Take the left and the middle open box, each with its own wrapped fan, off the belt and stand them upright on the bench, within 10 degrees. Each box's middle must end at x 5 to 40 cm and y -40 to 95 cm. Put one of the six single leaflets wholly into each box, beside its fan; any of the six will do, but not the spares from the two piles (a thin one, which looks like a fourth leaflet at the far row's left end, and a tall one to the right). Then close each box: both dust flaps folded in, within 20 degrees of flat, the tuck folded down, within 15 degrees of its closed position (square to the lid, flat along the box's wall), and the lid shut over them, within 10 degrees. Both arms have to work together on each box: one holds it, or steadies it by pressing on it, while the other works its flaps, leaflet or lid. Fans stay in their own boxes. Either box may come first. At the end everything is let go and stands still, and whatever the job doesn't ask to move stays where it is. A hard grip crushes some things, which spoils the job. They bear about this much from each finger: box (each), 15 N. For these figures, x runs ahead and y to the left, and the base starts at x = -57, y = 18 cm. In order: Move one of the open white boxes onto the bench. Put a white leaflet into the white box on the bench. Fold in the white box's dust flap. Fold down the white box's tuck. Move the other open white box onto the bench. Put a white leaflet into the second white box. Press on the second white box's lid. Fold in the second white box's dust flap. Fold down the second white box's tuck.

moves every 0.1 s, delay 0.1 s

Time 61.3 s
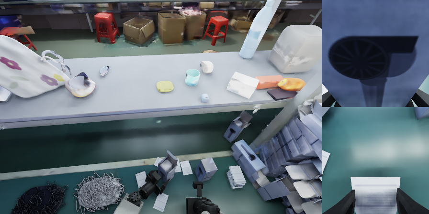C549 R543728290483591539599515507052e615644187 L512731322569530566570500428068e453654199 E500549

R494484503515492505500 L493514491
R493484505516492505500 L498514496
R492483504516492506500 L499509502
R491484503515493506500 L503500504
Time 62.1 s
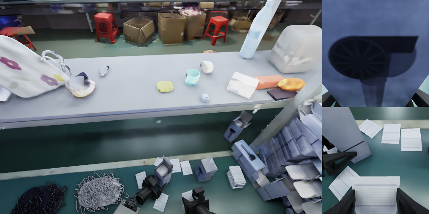C549 R538717294460560569591519537052e628636187 L508737319567531567571500429068e452654198 E500549

R491484505516492506500 L501498501
R491484505516492506500 L501498501
R491484506515493506500 L501498500
R491483506516493505500 L500498500
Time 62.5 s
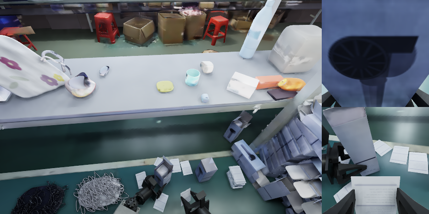C549 R535711296448540575585516551052e631635188 L508737319567530567571500429068e452654198 E500549

R491483506516492505500
R490484506515492506500
R492485507514493505500
R493488506510496504500
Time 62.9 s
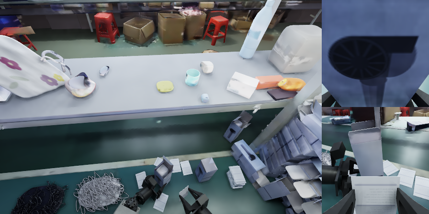C549 R533706297438519576578508562052e631636190 L508737319567530567571500429068e452654198 E500549

R493489504508496503500e493503501
R492489502508496503500
R490490502508496504500
R492490502507497504500
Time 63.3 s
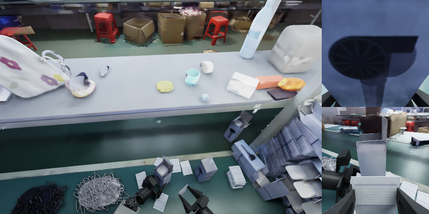C549 R531704297432509573574504568052e629637192 L508737319567530567571500429068e452654198 E500549

R494490505507497503500
R492488505507496504500
R493490504505498503500
R495494503
